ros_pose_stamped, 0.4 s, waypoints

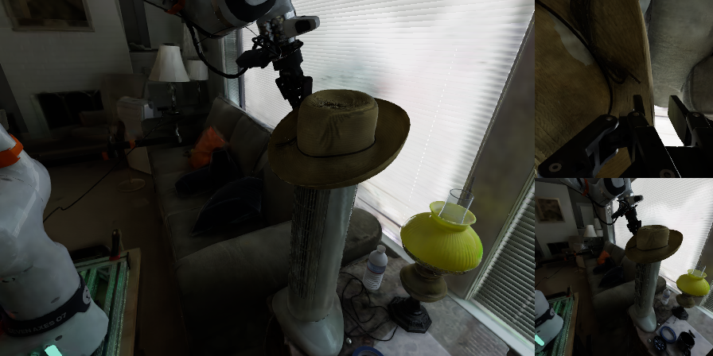R 585 153 687, 33 -8 -94, -10 99 -12, 30. Camera 268 -457 856, 31 82 -47, 94 -34 2
pose: {position: {x: 0.5850, y: 0.1532, z: 0.6875}, orientation: {x: -0.061, y: 0.984, z: -0.050, w: 0.162}}
gripper: {position: 0.0296}

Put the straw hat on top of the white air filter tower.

pose: {position: {x: 0.5535, y: 0.1652, z: 0.7513}, orientation: {x: -0.063, y: 0.984, z: -0.049, w: 0.162}}
gripper: {position: 0.0297}
